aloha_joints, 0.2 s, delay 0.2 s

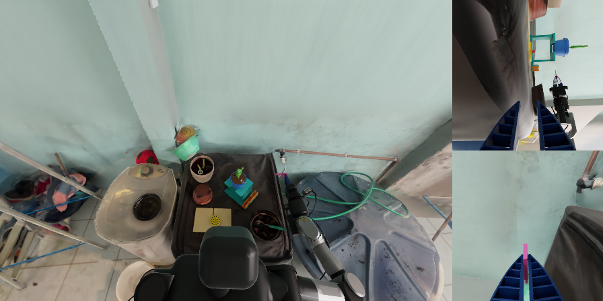R joints 0 -66 5 -111 45 15 95, 543 -366 176, 99 10 1, 3 -20 -98, 5. L joints 70 21 -16 -115 -24 -58 -12, 102 131 3, 90 -44 -1, -1 -3 100, 21. Camera -51 -15 1063, 67 0 -75, 2 -100 1
[1.229, 0.364, -0.284, -2.002, -0.414, -1.006, -0.214, 0.20, 0.000, -1.149, 0.082, -1.938, 0.793, 0.254, 1.666, 0.05]

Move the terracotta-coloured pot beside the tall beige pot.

[1.229, 0.364, -0.284, -2.002, -0.414, -1.006, -0.214, 0.19, -0.218, -1.502, 0.389, -2.015, 0.260, 0.443, 1.666, 0.01]
